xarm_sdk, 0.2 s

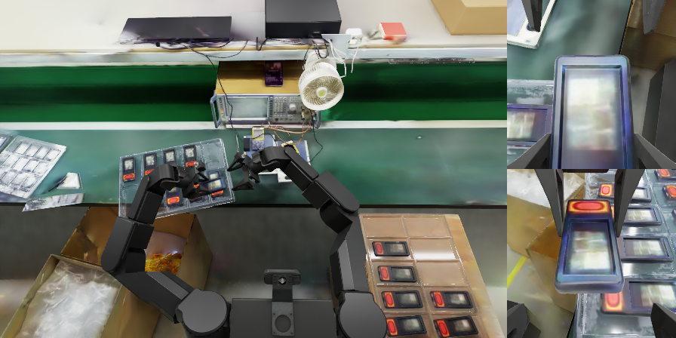R 488 164 896, -23 85 -48, 97 26 0, 84. L 463 258 884, 18 -70 -69, -96 -27 2, 53. Camera -123 48 1860, 56 3 -83, 2 -100 -3
right.set_servo_cartesian([488.4, 164.3, 896.0, 179.6, -61.1, 105.6])
right.set_gripper_position(712)
left.set_servo_cartesian([462.7, 258.1, 884.2, 178.3, -46.4, -73.2])
left.set_gripper_position(455)

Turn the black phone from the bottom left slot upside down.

right.set_servo_cartesian([488.5, 164.2, 896.1, 179.5, -61.1, 105.6])
right.set_gripper_position(717)
left.set_servo_cartesian([467.3, 245.2, 896.4, 180.1, -46.2, -74.7])
left.set_gripper_position(356)
